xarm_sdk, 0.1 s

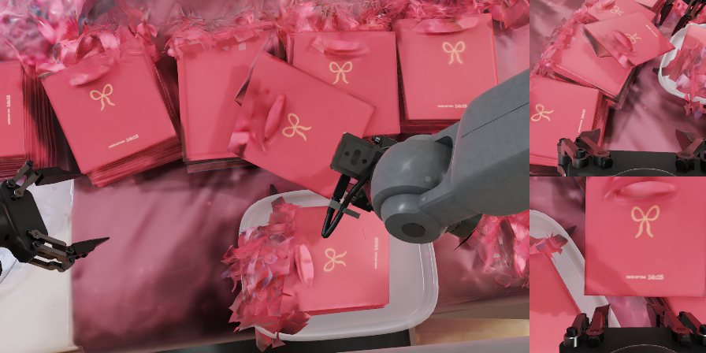R 375 -138 65, 31 6 -95, 85 -46 25, 44. L 333 207 154, 26 -65 -72, -93 -36 0, 88. Camera 112 13 1066, 26 -2 -97, -9 -100 0
right.set_servo_cartesian([374.8, -137.6, 65.1, 165.0, -11.1, 64.5])
right.set_gripper_position(414)
left.set_servo_cartesian([333.0, 207.5, 153.9, -179.7, -44.3, -69.0])
left.set_gripper_position(840)

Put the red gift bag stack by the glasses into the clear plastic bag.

right.set_servo_cartesian([376.2, -136.6, 60.8, 165.0, -11.1, 64.6])
right.set_gripper_position(402)
left.set_servo_cartesian([333.3, 207.6, 153.9, -179.6, -44.3, -69.1])
left.set_gripper_position(850)
